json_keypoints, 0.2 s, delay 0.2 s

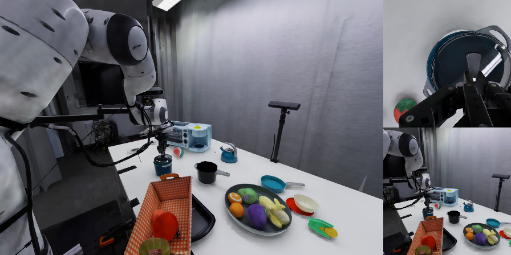R 483 411 114, 0 0 -100, 65 76 0, 12. Camera 166 -324 497, 57 78 -26, 80 -60 -3
{"arm": {"points": [483.2, 410.7, 234.2, 472.3, 399.1, 114.2, 493.0, 422.9, 114.2]}}

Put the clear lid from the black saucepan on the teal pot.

{"arm": {"points": [476.9, 406.7, 229.0, 469.8, 398.9, 109.0, 483.2, 414.4, 109.0]}}
